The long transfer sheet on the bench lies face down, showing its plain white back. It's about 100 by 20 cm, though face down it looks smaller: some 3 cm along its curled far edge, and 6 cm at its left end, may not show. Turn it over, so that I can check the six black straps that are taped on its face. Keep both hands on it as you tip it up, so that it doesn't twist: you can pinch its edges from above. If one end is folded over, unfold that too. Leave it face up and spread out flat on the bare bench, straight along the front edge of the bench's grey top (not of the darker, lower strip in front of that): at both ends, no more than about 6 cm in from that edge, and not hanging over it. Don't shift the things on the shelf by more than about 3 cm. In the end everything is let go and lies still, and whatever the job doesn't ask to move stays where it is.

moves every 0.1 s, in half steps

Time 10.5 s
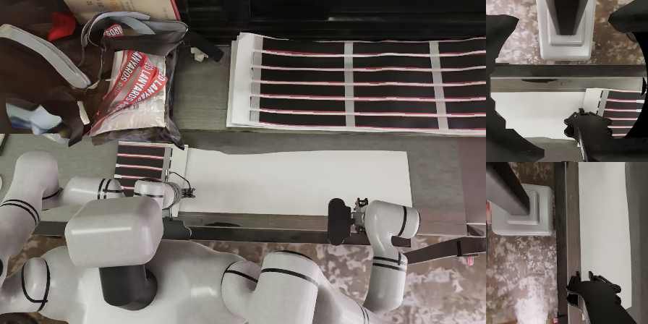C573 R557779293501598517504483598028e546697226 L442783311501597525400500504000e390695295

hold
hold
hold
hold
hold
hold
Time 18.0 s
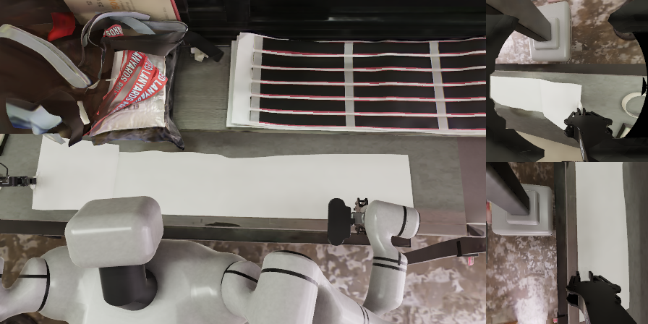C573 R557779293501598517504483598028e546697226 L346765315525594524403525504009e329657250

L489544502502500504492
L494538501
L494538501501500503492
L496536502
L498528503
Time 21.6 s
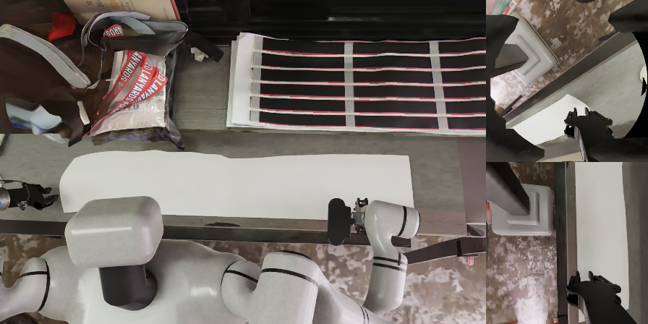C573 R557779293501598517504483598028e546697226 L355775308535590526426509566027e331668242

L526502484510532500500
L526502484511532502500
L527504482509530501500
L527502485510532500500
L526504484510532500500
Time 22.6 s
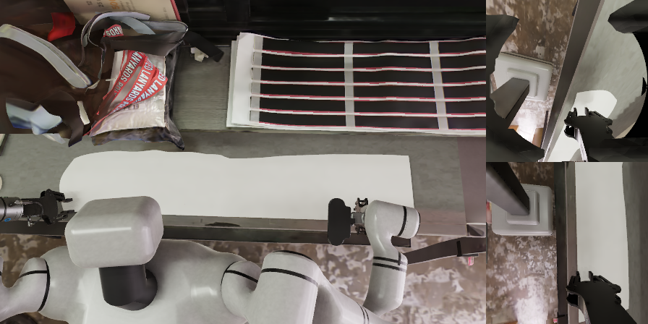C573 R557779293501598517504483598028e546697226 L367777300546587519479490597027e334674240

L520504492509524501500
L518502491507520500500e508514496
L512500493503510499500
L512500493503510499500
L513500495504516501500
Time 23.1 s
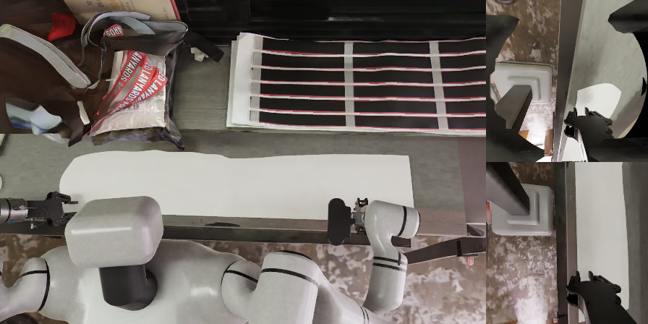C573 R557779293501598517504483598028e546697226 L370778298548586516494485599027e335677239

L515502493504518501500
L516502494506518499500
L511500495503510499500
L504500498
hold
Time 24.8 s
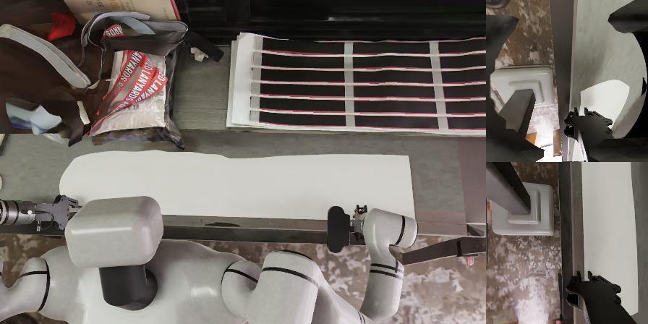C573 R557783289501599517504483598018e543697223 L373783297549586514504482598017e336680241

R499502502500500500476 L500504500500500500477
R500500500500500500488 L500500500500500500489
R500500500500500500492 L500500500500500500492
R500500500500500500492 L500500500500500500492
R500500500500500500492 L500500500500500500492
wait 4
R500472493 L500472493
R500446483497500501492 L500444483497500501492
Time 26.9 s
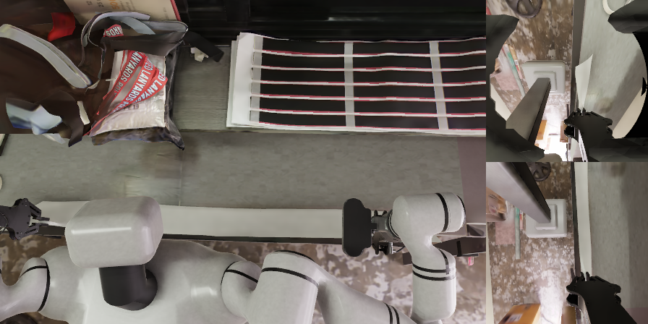C573 R557737275499600501505499600009e561674226 L373737283549587500504499600009e331646233

R500476490e514452490 L499478484
R503492495 L501492491
hold
hold
hold
hold
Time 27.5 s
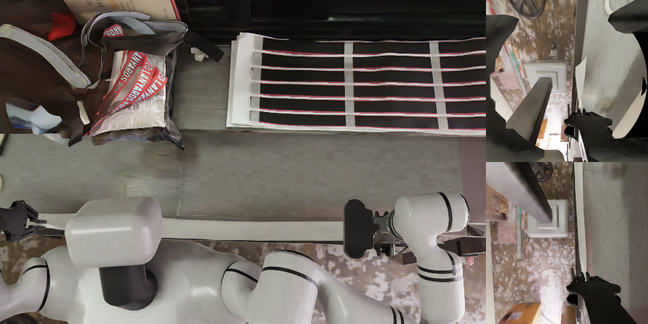C573 R557735274499600500504500600009e562669224 L373735281548588498503500600009e332643232

R501482491 L500484493
R501464484498500499492 L500468486500502500492
R502490487505500496492 L501492488507502500492
R501520498514500497492e473506450 L499524494514500500492
R500522529522502500492e476516461 L498524530523498499492
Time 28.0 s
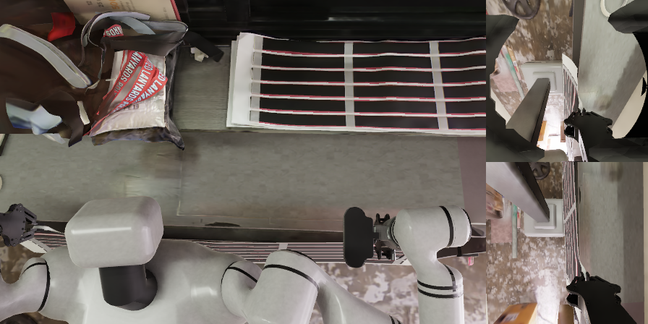C573 R557734274500600507504492600009e560668219 L373734281548587504505492600009e333642228

R502512557524502500492 L501512562526498498492
R501506559521500497492 L501504562523500499492
R500504560523500499492 L501504562523500499492e499546494
R500502568527500499492 L500504570526500498492e501554496
R501502569524500500492 L502502572526500498492
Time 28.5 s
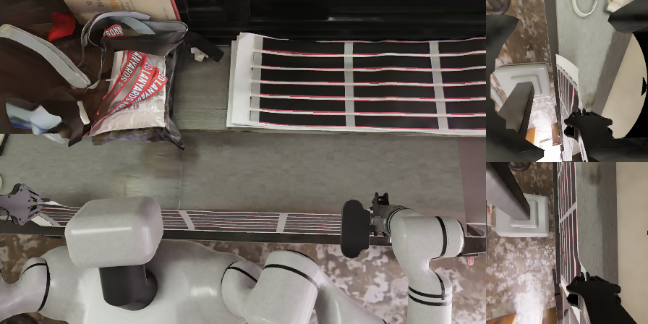C573 R557735290501596528504472596009e556676217 L373735296549584522505472596009e333652226

R500504570526500498492 L501504573527498499492
R500506575529500500492 L500506575530498499492
R499506565526500501492 L500506568526498498492
R500510563524502500492 L501512566524498497492
R500516568527502499492 L500518570527500499492
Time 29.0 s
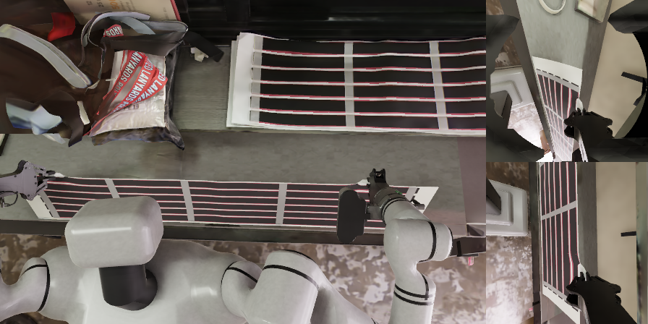C573 R558737307502587550503450587009e550686218 L373737314550576541504450587009e335664226

R501518566526502501492 L500518568526500498492e517572507
R500524563524502500492 L501522566524498497492e521576512
R501528566524502500492 L502530567524498497492
R501528562522502500492 L502530564523498499492
R501534559517502500492 L503536560518498498492
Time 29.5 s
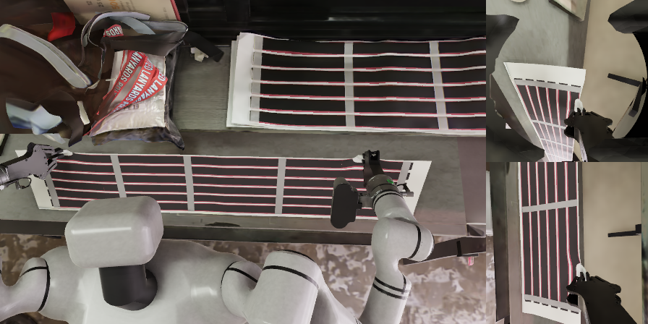C573 R558744324503575566503434575009e540698220 L374744329551565556504433574009e339680230

R501542559514500500492 L502546557513498499492
R499540550511500502492 L501544552508498498492
R501544544 L502546547
R500550546500502500492 L503554546498500499492
R501548542 L504550539
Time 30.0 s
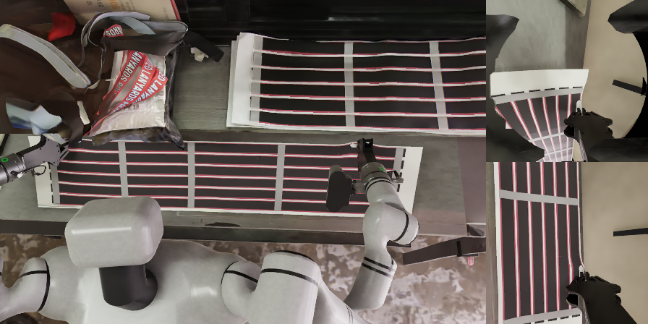C573 R558756335503572569503431572009e536704229 L374756341551563559503430571009e343690241

R500550536493500500492 L502554533492500502492
R500560529486500500492 L502564526486500500492
R499546523487500501492 L501550520488500499492
R499540512487500501492 L502544511487502501492
R501540506487500501492 L504542505486502503492
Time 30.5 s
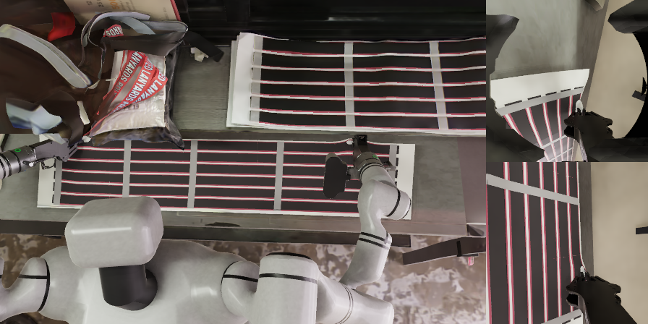C573 R558770340503579561504439579008e538706239 L373769346550569552503438579009e345693253

R501536503488500499492 L503540502487500501492e512508535
R501526503491500499492 L503530502490500500492
R501522503493500500492 L503526499493502500492
R502518501494500501492 L503520499493502500492
R500516500494500501492 L504518498493500500492
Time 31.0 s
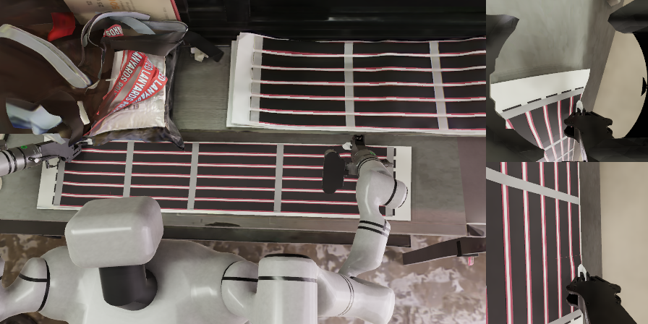C573 R558776341502583555504445583008e539706244 L373775347550573547503444583008e346694260

R501516498 L504518498
R501516498494500501492 L504518498494500501492
R501512498 L504514498
R500510500496500499492 L502510501496502499492
R500512500496500499492 L501512498
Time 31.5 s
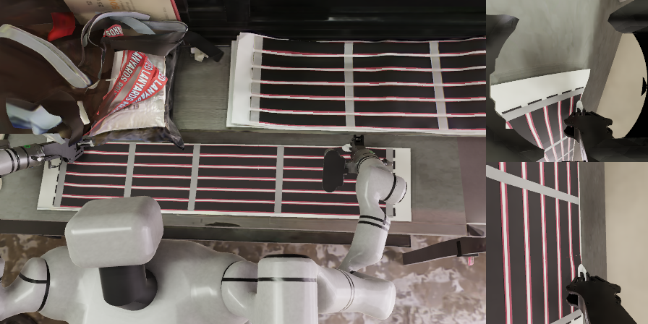C573 R558779341502585552504448585008e539706247 L374779346550574544504447585008e347694263

R500508500 L502508501
L502504501
hold
hold
hold
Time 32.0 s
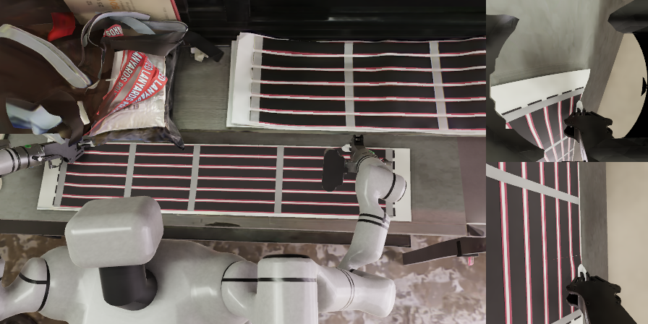C573 R558780341502586552504448586008e539706247 L374779346550575544504448585008e348694264

R500498500500500500521 L501500498499500502520
R500496500500500500521 L501498498499500502520
R500494500500500500515 L500494500500500500516
R500492500 L496494499
R499484470496500499500 L498486472494500501500
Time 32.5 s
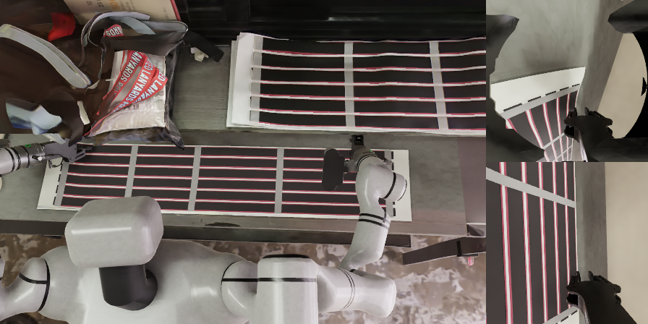C573 R558778340502586551504449586027e540705246 L374778346550575543503449586028e347693262

R499478441492500502500 L498480446490500500500
R504484442491500499500 L497484444492500502500
R504484442491500499500 L495484443492500502500
R500478437492498502500 L497480437492500502500
R501482442492500502500 L495484443492500502500
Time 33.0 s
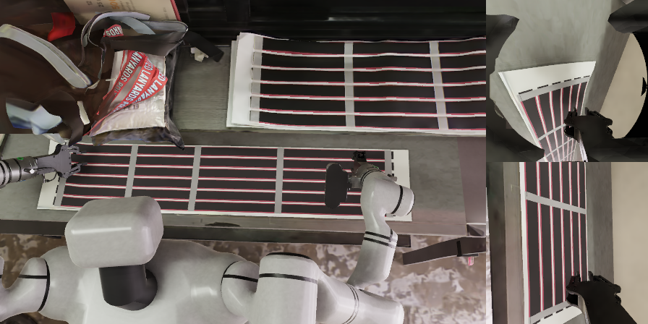C573 R557773325501590544504456590027e542703238 L374773332550578538503455589028e342689251

R502470441491500499500 L496474439491502503500
R499454431491500499500 L498458433489500502500
R503434446493500500500 L496436446492502502500
R504420466494500501500 L495420465494502501500
R503448488 L497448486
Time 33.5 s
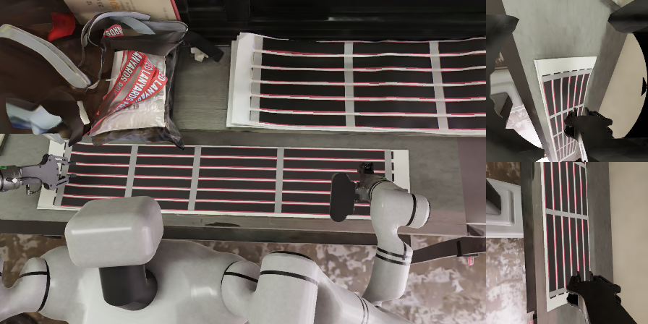C573 R558759314501592539505461592027e546698231 L373760321550580532503461592028e336680242

R501486496 L497486491
L502500494
L503500495e503506495
L502500497
L505502496
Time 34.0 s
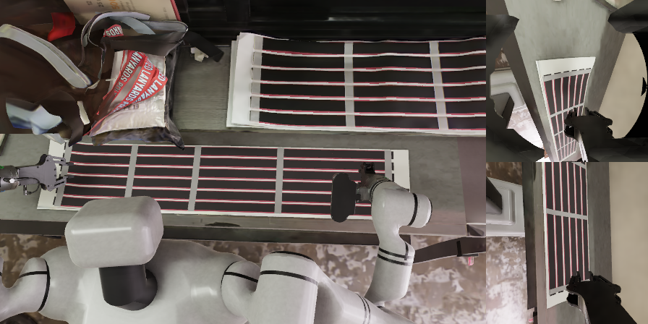C573 R558758313501592539504461592027e547697231 L373759320550581532504461592028e336680242

L502500497
hold
hold
hold
hold
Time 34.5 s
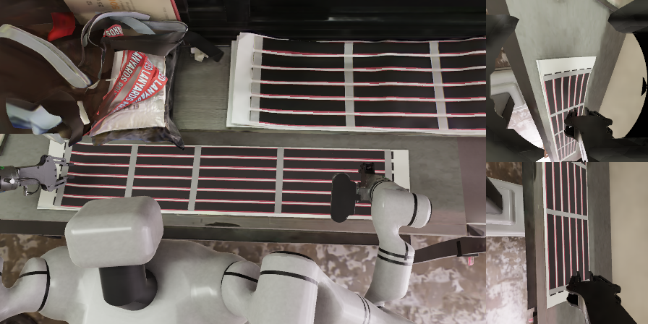C573 R558758313501592539504461592027e547697231 L373759320550581532504461592028e336680241

hold
hold
hold
hold
hold
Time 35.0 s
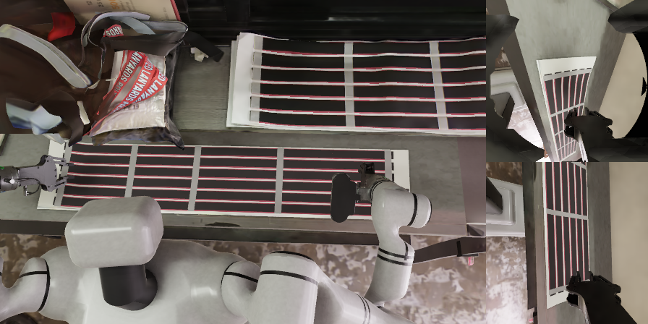C573 R558758313501592539504461592027e547697231 L373759320550581532504461592028e336680241

hold
hold
hold
hold
hold
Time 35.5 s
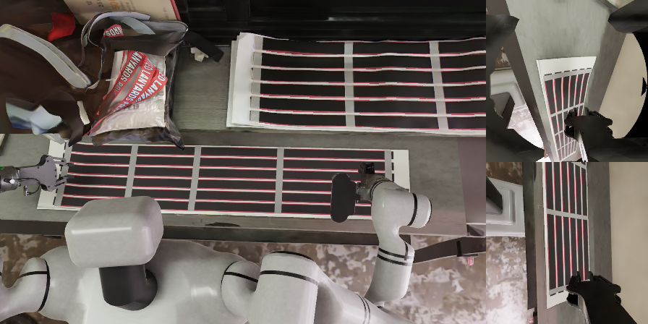C573 R558758313501592539504461592027e547697231 L373759320550581532504461592028e336680241

done
